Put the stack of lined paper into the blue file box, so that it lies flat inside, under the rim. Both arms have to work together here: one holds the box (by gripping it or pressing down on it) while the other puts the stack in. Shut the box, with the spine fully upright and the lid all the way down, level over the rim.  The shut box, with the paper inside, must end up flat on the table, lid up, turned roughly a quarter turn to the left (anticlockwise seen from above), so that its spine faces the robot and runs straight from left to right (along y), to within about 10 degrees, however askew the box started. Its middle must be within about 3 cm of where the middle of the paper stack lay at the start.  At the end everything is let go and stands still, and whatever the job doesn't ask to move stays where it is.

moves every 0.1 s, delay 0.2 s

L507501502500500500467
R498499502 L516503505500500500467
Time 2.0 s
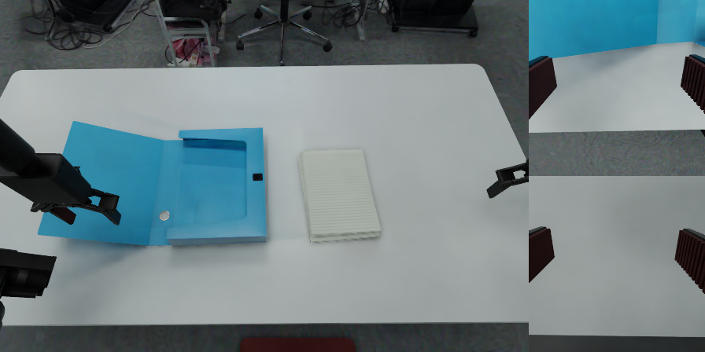C562 R638672325500600501600500498087e663639277 L410657305499600497600501498087e377630275

R498499503 L535507510500499499478e504491510
R499499502 L551509514e509488515
R498499502 L557511516501500499505
R498499502 L561511517501499498500
L565511518
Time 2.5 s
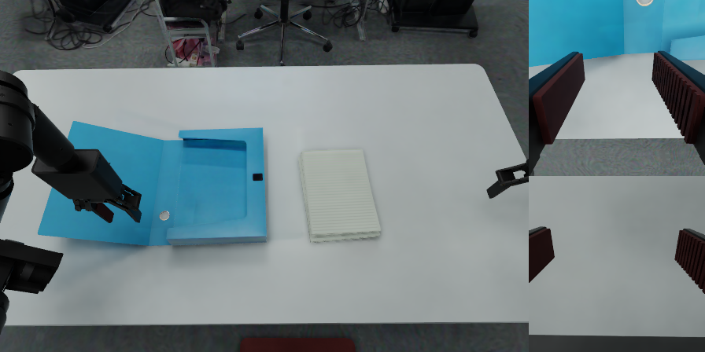C562 R638672325500600501600500498087e663639277 L425660309500600497600500500052e382627280

L566511518500500498500e539495521
L568512518501499498500e541495518
L569512519501499498500
L569511518
L566511517501499498500
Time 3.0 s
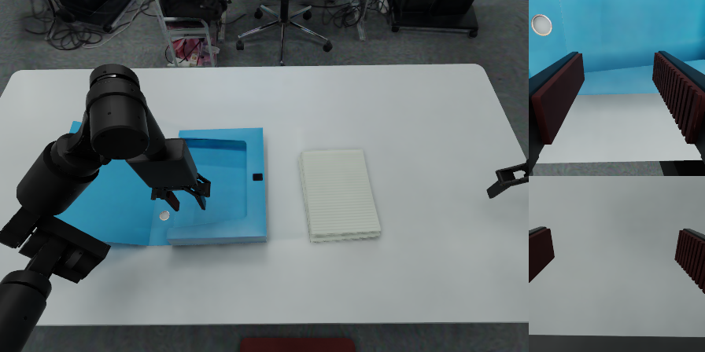C562 R638672325500600501600500498087e663639277 L459667318504600498600496503052e402626289

L569511518
L570512518501499499500
L569511518501498498500
L566511517
L561512516501499499500
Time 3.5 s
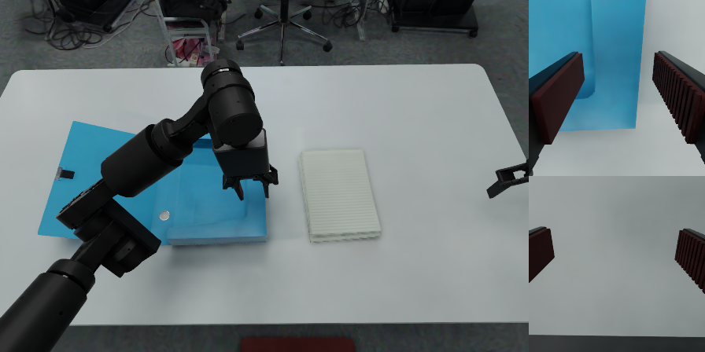C562 R638672325500600501600500498087e663639277 L494673328508600499599492506052e427622294

L558513514
L547516510501500499500
L536518507
L521514503
L509509501
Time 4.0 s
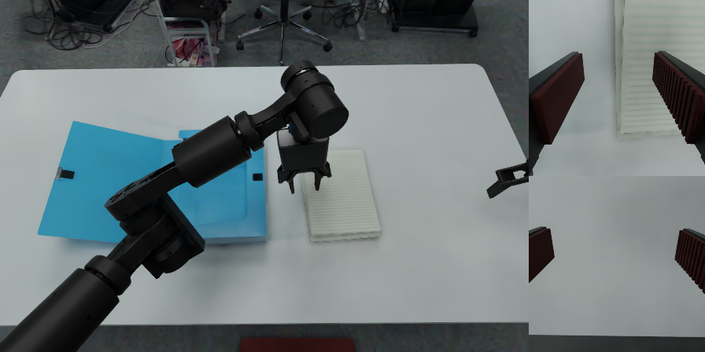C562 R638672325500600501600500498087e663639277 L523680335511599500599489508052e448615294

L504504501
L501501502
hold
hold
L497507503500499502487
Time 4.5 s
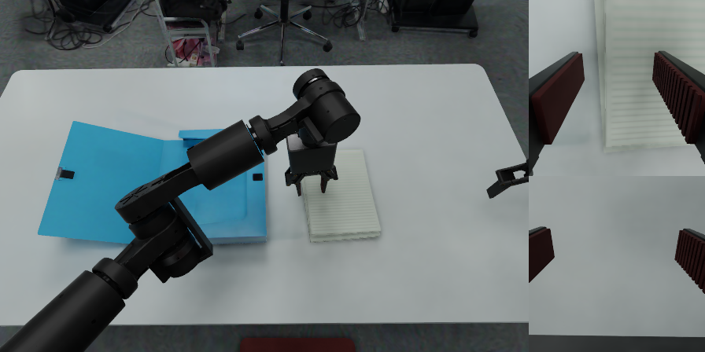C562 R638671325500600501600500498087e663639277 L526684335511599499599489508052e452614293

L494513504500498504487
L494514503500498503491
L496511503
L497508502
L499506500
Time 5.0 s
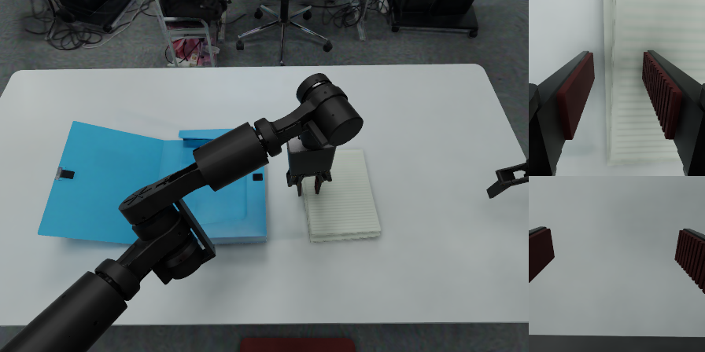C562 R638671325500600501600500498087e663639277 L525688337508600500599492510037e454614292

L500503500501500500462e496497503
L500501501501500500462e496496503
L498500502500501501475
L499500501500500500492
L500501500500499500492
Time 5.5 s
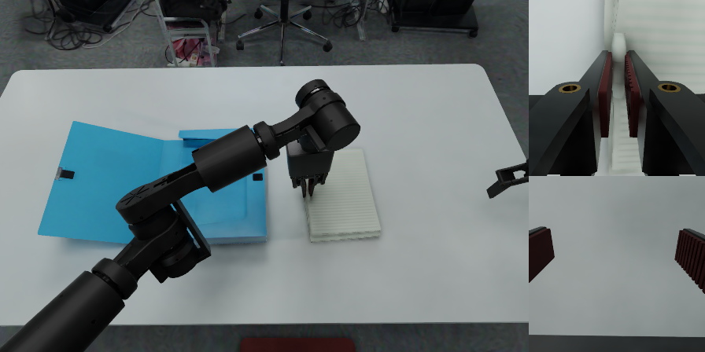C562 R638671325500600501600500498087e663639277 L524691337507600500599493510008e453614293

L501500500500500500492
hold
hold
hold
hold
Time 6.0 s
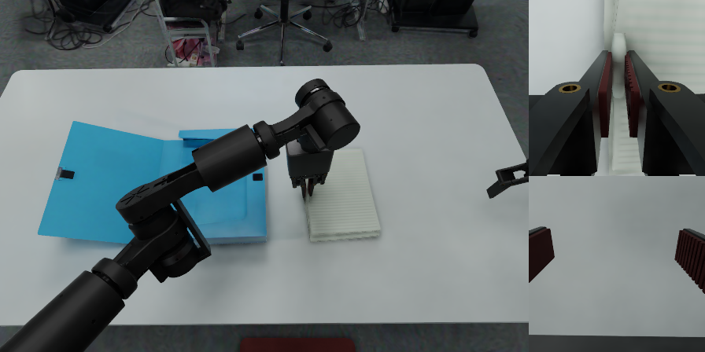C562 R638671325500600501600500498087e663638277 L524691337507600500599493510008e452614293

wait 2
L500496500
L500492500
L499478500500501499492
Re512494499 L498467500500502498492
Re515493499 L498454501501503496492
R502500500 L497445501501503495492
L495444501500503495492
L495446501500503495492
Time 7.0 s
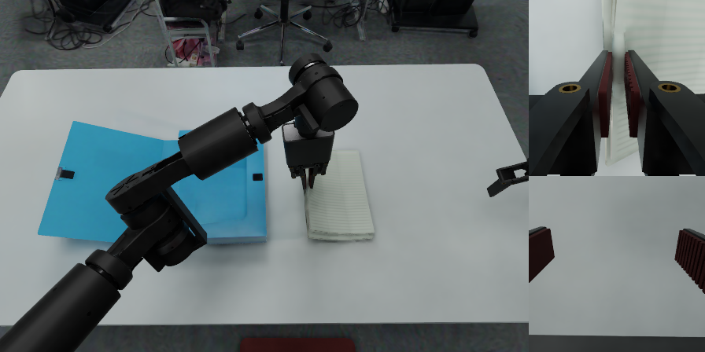C562 R638671325500600501600500498087e666637277 L523675337511599500599489507008e449609296

Re516491499 L489446502501503495492
Re518490499 L484447502501502495492
L476450503500501496492
L470453503500500496492
R492500499500498501500 L463460504501500497492
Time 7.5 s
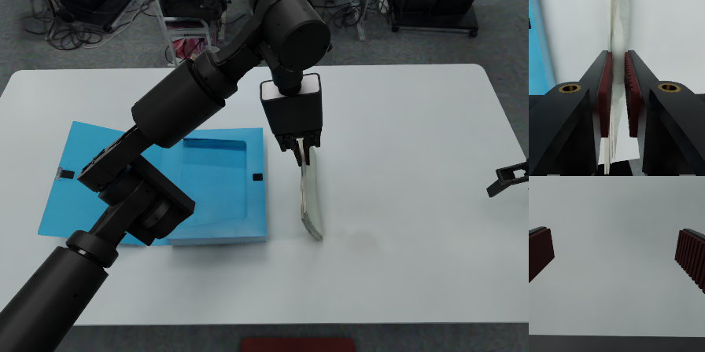C562 R638671325500600501600500498087e669635277 L517647337519598499598481502008e442600301

R484500498501495501500e508492502 L458467504
R467499496502489501500e502492505 L449479504
R455499494502484502500 L443487504
R443499493502481503500 L438494504500499501492
R435499492502479503500 L435499505
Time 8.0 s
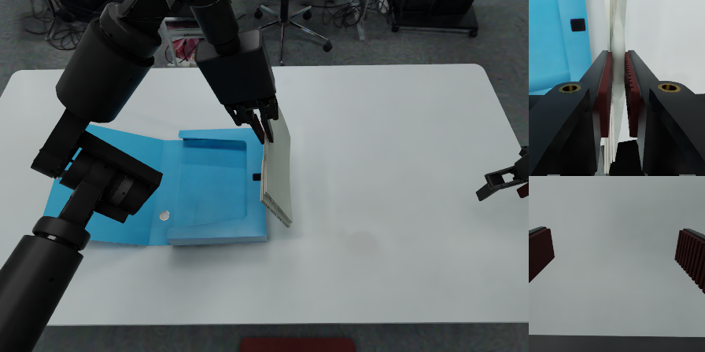C562 R628671324499600503600501509087e668633278 L496629339523597500597477501008e428595304

R429498492503477503500e475493516 L437500504500499502492
R427498491503476504500e474491516 L440499504
R430499490503477504500 L439499504500499502492
R433500490502478503500 L436499504499499502492
R434499490502478503500 L435500504499499502492
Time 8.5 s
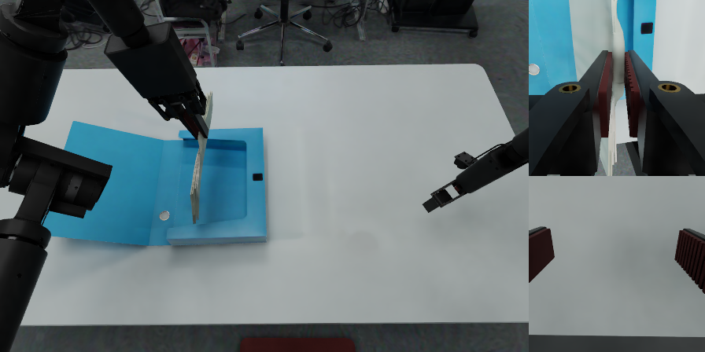C562 R594671321491599506587505549087e653632286 L463628341520598500598480501008e407598303

R434499490502479503500 L434499504500499502492
R434500490502479503500 L437504503500499502492
R434500489502479503500 L440508502500498503492
R434500489502480504500 L446516500500498503492
R434500490502480504500 L451523500500499503492
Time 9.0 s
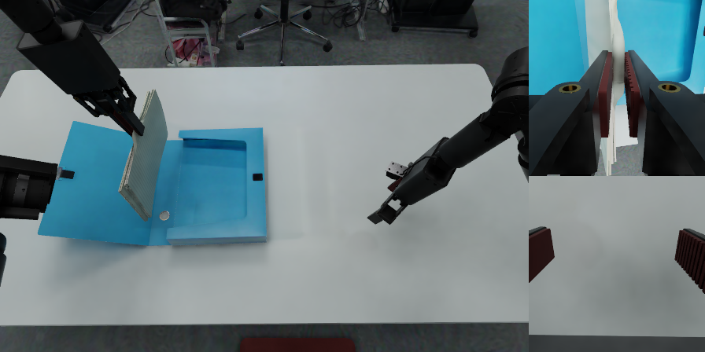C562 R559670317483598506559505581087e633628291 L431629343516599500599484500008e388598297

R435500489501480503500 L457528499499499503492
R435500489501480503500 L462530499499499503492
R435501490502480503500 L470528499500499503492
R435501490502481503500 L475526498
R436504490500486502500 L478526498500500502492
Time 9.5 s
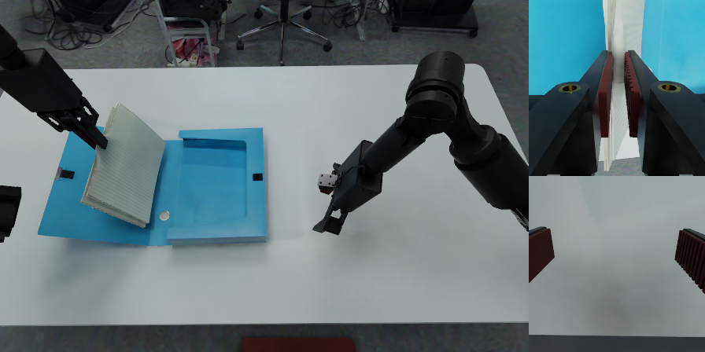C562 R524669313475597503521502598087e611622291 L408642343511599499599489501008e374603288

R436507490500490502500 L479527499
R443509491499495501500 L482524499499499502492
R450512492499499500500 L483522499
R465510494 L488515499
R478506497 L492509499
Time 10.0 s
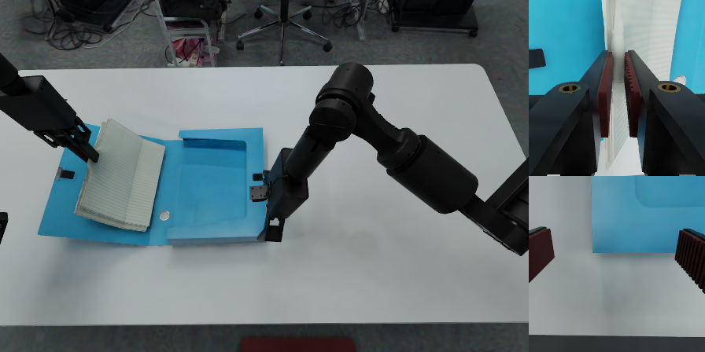C562 R491672310472596500498500600087e589612286 L398655342508600500600492501008e367607280

R491504500 L496504500
R498502501 L499501500
R501502501
R501502502
R501502502
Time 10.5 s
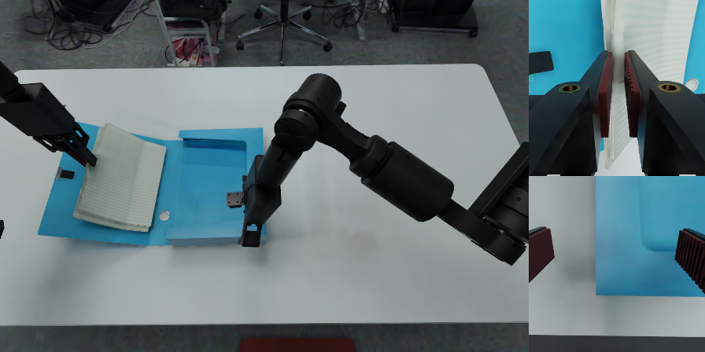C562 R483674308473596500497499600087e580607282 L395658342507600499600493501008e366609278

R501501502
hold
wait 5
R494503500499500501500 L500502500
R489506499 L500503500
R483510499500500502500 L501504499
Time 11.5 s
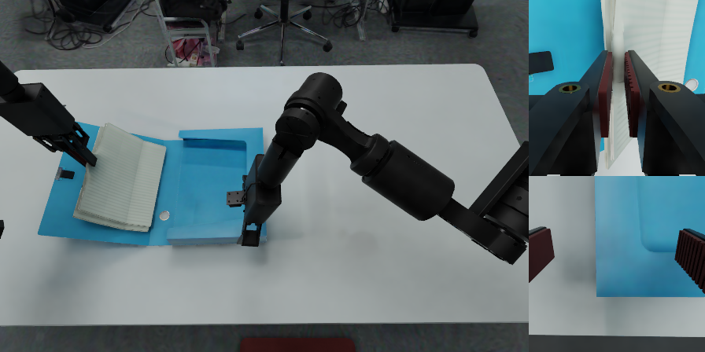C562 R483674309472596499499500600087e580607282 L395658342507600499600493502008e366609278

R477513498500500503500 L502506499
R484519498 L502507500
R492522498e497499497 L502507500
R497518499500500500460e501499501 L502507499
R500513500500500500460 L502508499500500501492
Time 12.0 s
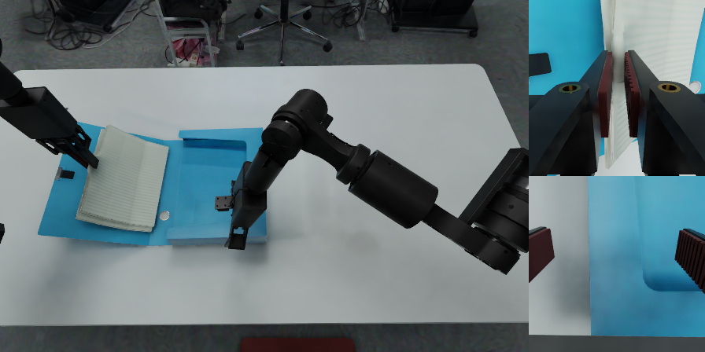C562 R475682309469595499499501600087e576606279 L395661342507600499600493502008e366610278

R501507500500500500460 L506509500500500502492
R501502500500500500476 L511510500500500503492
R500500500500500500492 L517513500500501504492
R500500500500500500492 L520514500500501505492
R500500500500500500492 L522514500500501505492
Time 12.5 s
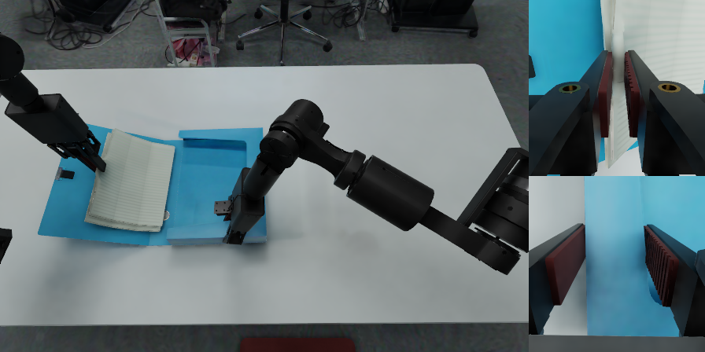C562 R474686308468595499499501600042e576606279 L398666342504600500600496503008e367612278

Re501494503 L522514500500501504492
Re502493504 L524516500500501504492
L526517501500501505492
L529518501499501504492
L531519500499500503492
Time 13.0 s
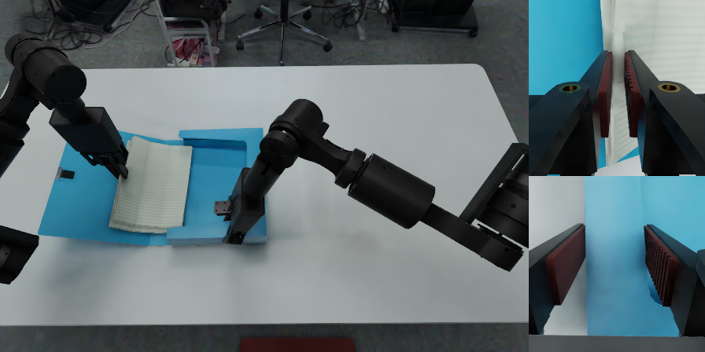C562 R474686308468595499499501600042e577605280 L409674342495600499600505502008e375617281

L532519500500500500492
L532518500500501497492
L532516500500501495492
L533514500500501494492
L532511500500500494492
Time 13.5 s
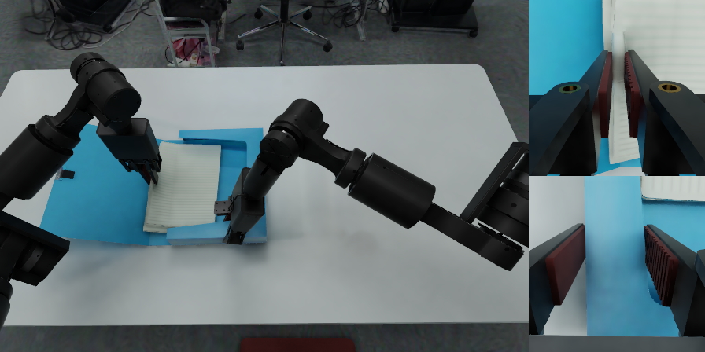C562 R474686308468595499499501600042e577605280 L426683343495600500600505502009e385622285

Re501494503 L530509500500500495492
Re501493503 L529507500500500495492
L528506500500500496492
L520504500500500497492
L513502500
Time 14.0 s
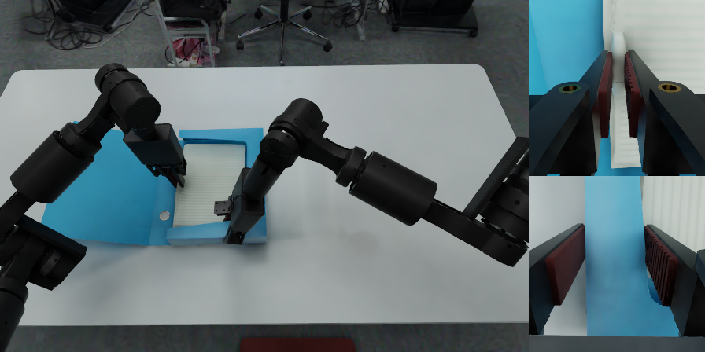C562 R474685308468595499499501600042e577603281 L441688343504600500600496502009e390626285

L506501500500500499540
L502501500500501500540
L500500499500500500534
L500500499500500500514
hold
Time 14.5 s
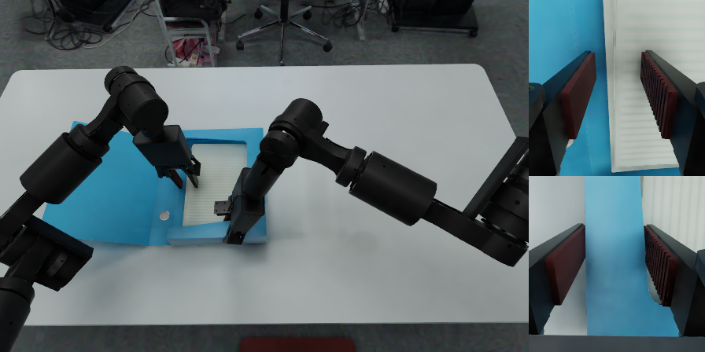C562 R474686308468595499499501600042e577603281 L446689343506600500600494502040e392627286

hold
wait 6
L496493500500501499500
L491486499501502499500
R500500500500500500540 L475478494507511496500
R500500500500500500540 L460473489511521493500
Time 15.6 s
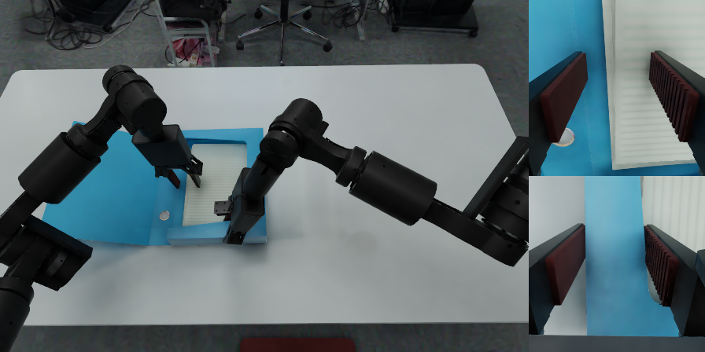C562 R474686308468595499498501600042e577603281 L445687343507600500600493500047e389627283

R501495500500499500535 L444475484515527490500
R503490500500499500516 L436478480519532487500
R510480501500500500505 L432479477519533487500
R516473503 L433480477517531488500
R510483504 L459489485509515492500
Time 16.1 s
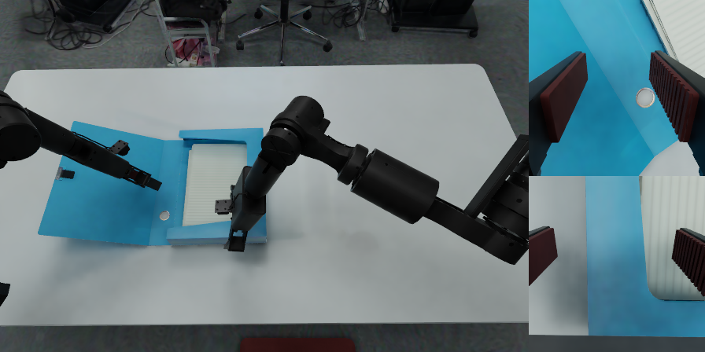C562 R475683308468595499499501600084e579603282 L423674336531594517582483446047e361625260

R523492510501499503500e533509520 L462489487509515492500
R520496507e531509518 L474491489508516494500
R531497513500500503500 L463488487508516491500
R521497507 L473489490509516493500
R531502514501500503500 L461486489509516491500
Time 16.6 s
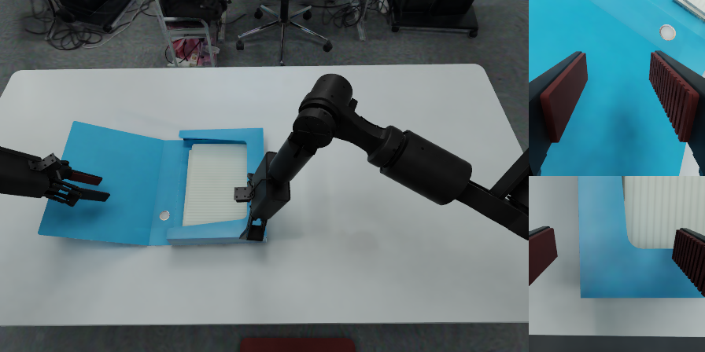C562 R484676311465594499499501600084e592605290 L401666328552583520551489415047e349622238

R543502517501499505500 L447480482516530489500
R543511519500500504500 L437481486511521490500
R531518515500500503500 L438484492506512493500
R512523506e514519495 L445499497502505497500
R499526501e498517492 L452513501
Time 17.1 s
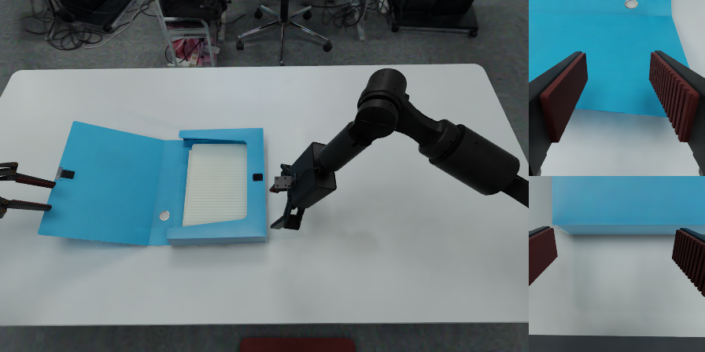C562 R502678319459591499498500600084e612613296 L375659320571570511510505401047e346616242

R491523498 L470528500
R489518499 L486536501
R491512499 L507536502
R494507499 L523532501
R497503499 L536516499
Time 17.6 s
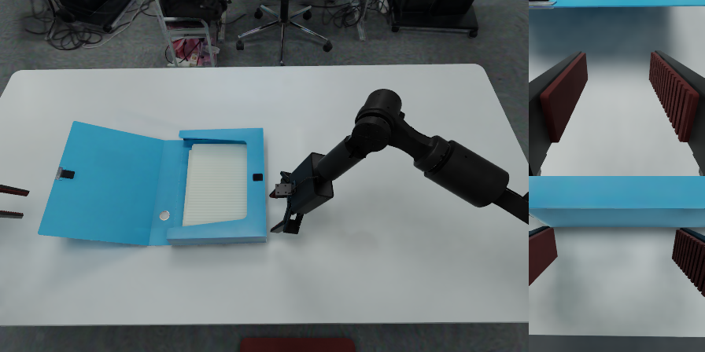C562 R500688319458591499498500600084e613619293 L358671320572569510508506401047e347607253

L545500498
L546481498
L543469498
L540458500
L540453500e503505500
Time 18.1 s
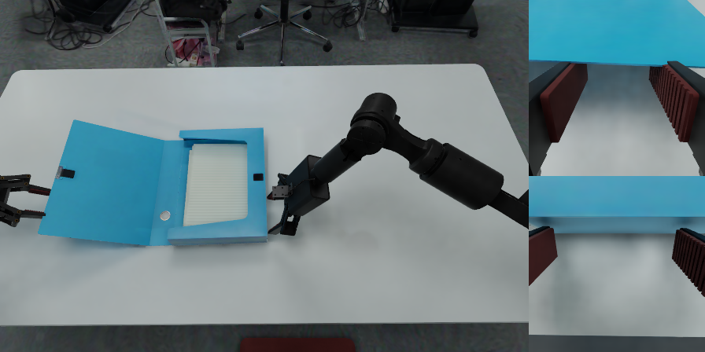C562 R499690319458591499498500600084e611619293 L378671320572569510509504401047e349620243

L542456501e504506505
L546460502
L551468502
L555475502501502502500
L558483502501502505500
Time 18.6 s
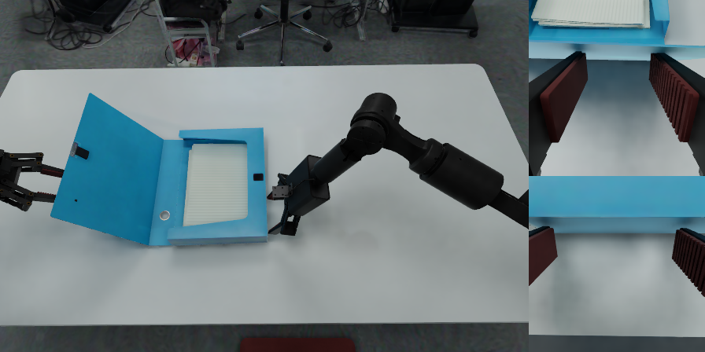C562 R499690319458591499498500600084e611619293 L400649321572569510510504401047e350622243

L559489503500502508500
L560496503500503510500e514496535
L559502504500503511500e519495541
L559504505500503511500
L558507504499503512500
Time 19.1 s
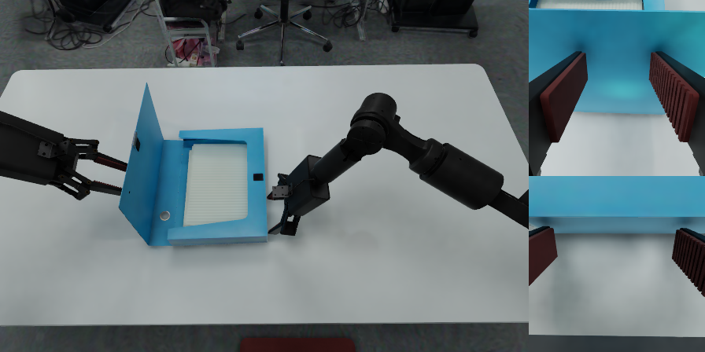C562 R499690319458591499498500600084e611619293 L431644322563578507508503400047e355621255

L556514504499503512500
L556519505500503512500
L554527504499503512500
L551533504499503511500
L544538503498502510500e548509525
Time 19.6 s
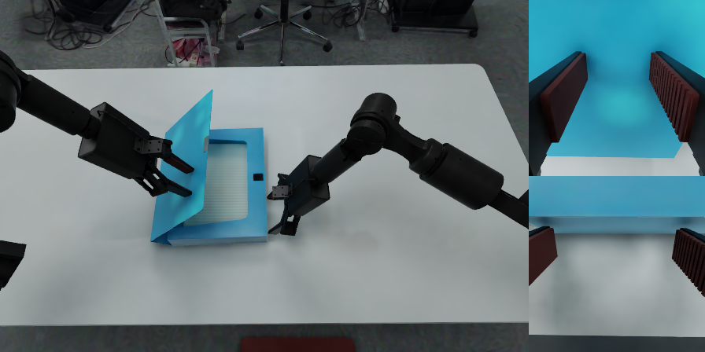C562 R499690319458591499498500600084e611619293 L460652324544590503504501400047e371618278

L538540502498502509500e544511518
L530538501499501505500
L523535500
L514526499
L507519498
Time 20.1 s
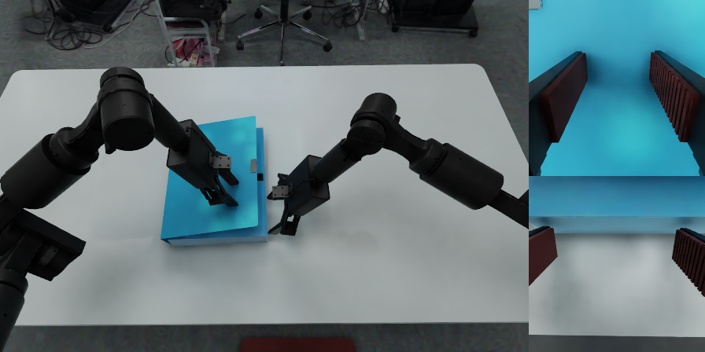C562 R499690319458591499498500600084e611619293 L480671326532595501502500400047e391622288

L503511499
L500506499
L499502500
hold
hold
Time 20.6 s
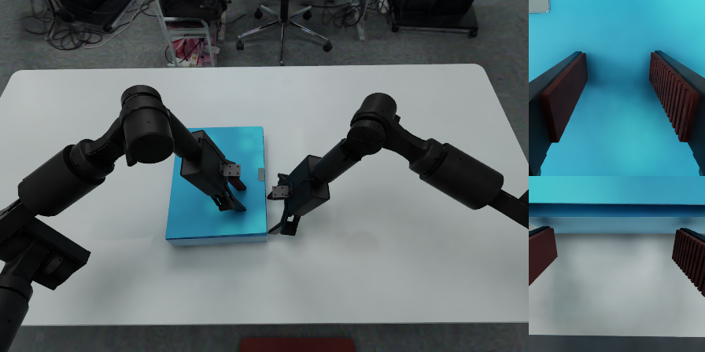C562 R499690319458591499498500600084e611619293 L483677326532595501502500400047e393625287

hold
L500501500
L500502500
L500503500
L500503500
L500500500
hold
hold
L500499499
L500498499
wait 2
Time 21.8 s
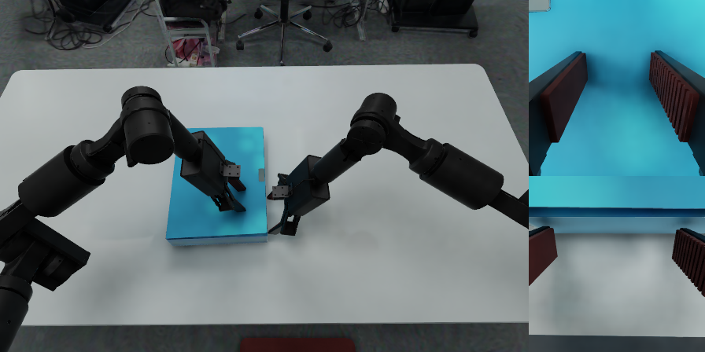C562 R499690319458591499498500600084e612619293 L483678326532595501502500400047e392625287

hold
R502495500 L499494501
R504490499 L498488502500501500500
R507482498 L486485518502507503538
R509475497 L474485532504513506538
R507474496499505498500 L466491543505515507526
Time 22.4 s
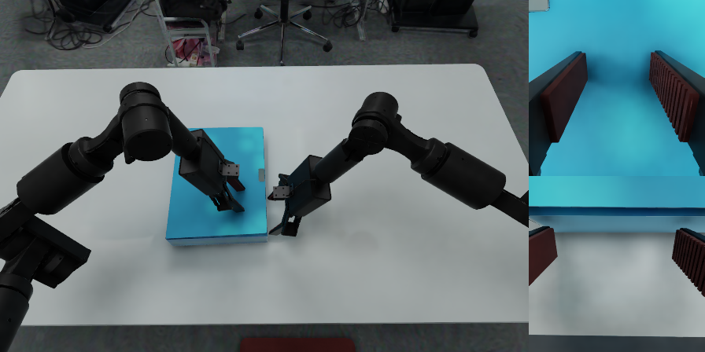C562 R500688318458591499498500600084e612619293 L481676326530595499498500400053e393623288

R505477494498509495500 L461498548506516508508
R497485490497516491500 L459500550506517509500
R490493487496524488500 L459500551506517509500
R487496484496526486500 L459500550506516508500
R486496483495526486500 L458500550506517508500
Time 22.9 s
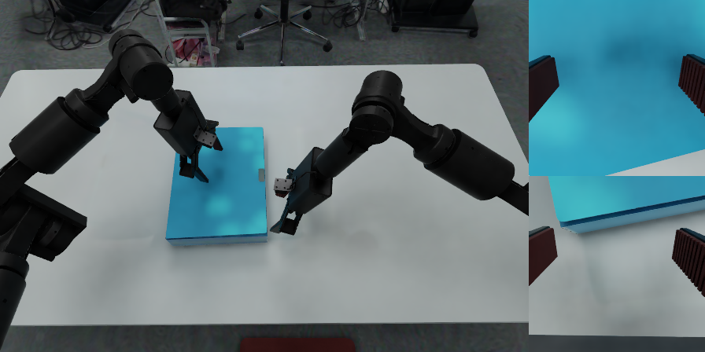C562 R502677315468595502521505598084e606612294 L462674349517599502465507407084e395612295

R486496483495524487500e443475474 L458500551506517509500
R488497484495523487500e445471470 L459500551506517509500
R490498486496517491500 L470500537504512506500
R492498490498511494500 L481499524503506504500
R496499495499505497500 L492499511502503502500
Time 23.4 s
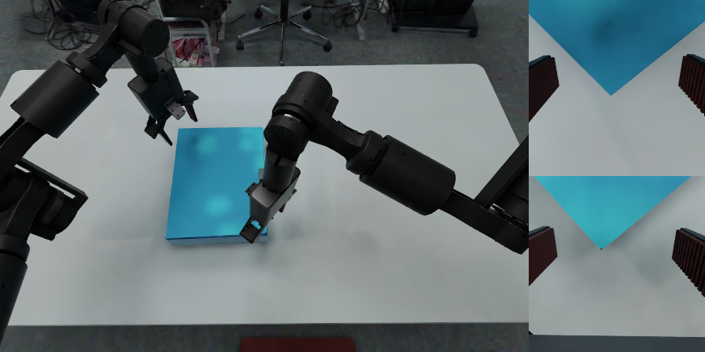C562 R496676308493600503564502577084e579599284 L440675375503600509434509425084e399602299

R499499498 L499500503
hold
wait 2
R500504499 L501505501499500500500
R500508498501500502500 L501510502
R500516499e510515505 L501518502
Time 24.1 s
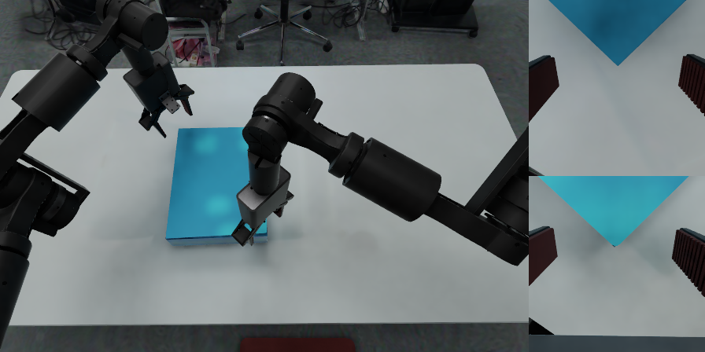C562 R495676306498600502570500572084e573595279 L437675380501599511431509428084e401601300

R501523500 L502523502499500500500
R501525500 L501526500
R501526499 L501526499
R499518501500500500481 L502518497499500500480
R497509503500500500481 L503509496500500500480
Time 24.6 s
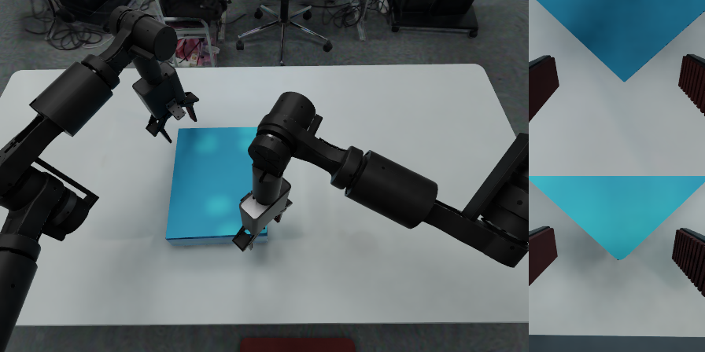C562 R495685306495600503570501571084e575600280 L438684381501599510431508428084e404604300

R497504503500500500486 L504504497500500500486
R497501502 L503502498
R503501502500499500500 L502501497500499500500
R509500503500497500500 L502500496500497500500
R517499506500494500500 L504500493500495500500
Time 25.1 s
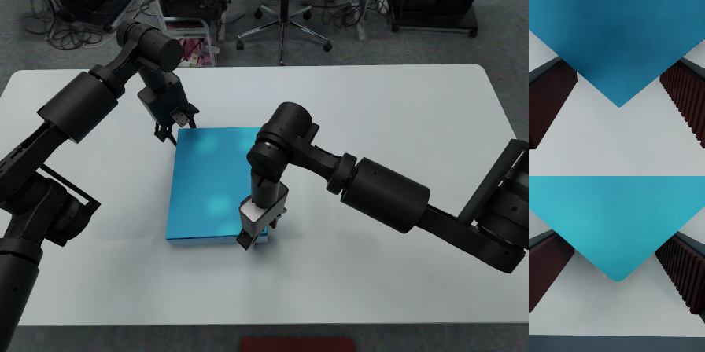C562 R494690307496600503570501572063e575601279 L439688380501600510431508428062e404606299

R525501508500492499500e526507520 L505500491499493500500
R537501513500489499500e537509525 L507501486499489500500
R546501519500486499500 L510500481499486499500
R552502523500484499500 L514500476499484500500
R555501525500482499500 L516500473499483500500
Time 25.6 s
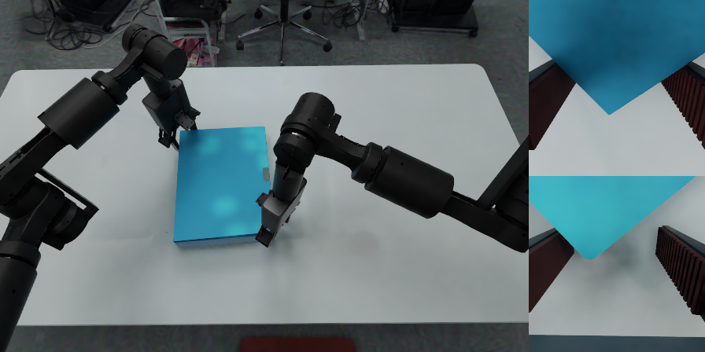C562 R506689310495600501556502583063e587605287 L442688375499600509445507417063e403608298

R555501528500482499500 L519501472498483499500
R553501529500483499500 L521501470498483499500
R549500528501484499500 L522500470499484500500
R545500527501485500500e536503508 L523500471499485500500
R543500528500484500500e532502506 L526501469498485499500
